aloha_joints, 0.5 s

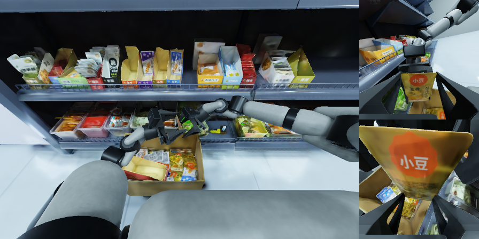R joints -43 34 -59 -90 12 -13 -62, 442 61 -65, -29 75 -60, 85 49 21, 57. L joints 29 50 7 -138 28 -12 -50, 416 66 14, 34 -94 3, -91 -34 -25, 71. Torso joints 193. Base. Camera 66 62 391, 70 1 -72, 1 -100 -1
[0.501, 0.866, 0.116, -2.405, 0.486, -0.203, -0.869, 0.79, -0.752, 0.592, -1.035, -1.565, 0.207, -0.224, -1.075, 0.63, 0.193, 0.000, 0.000, 0.000]

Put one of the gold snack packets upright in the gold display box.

[0.496, 0.868, 0.116, -2.405, 0.487, -0.206, -0.868, 0.69, -0.752, 0.592, -1.035, -1.565, 0.207, -0.224, -1.075, 0.58, 0.193, 0.000, 0.000, 0.000]
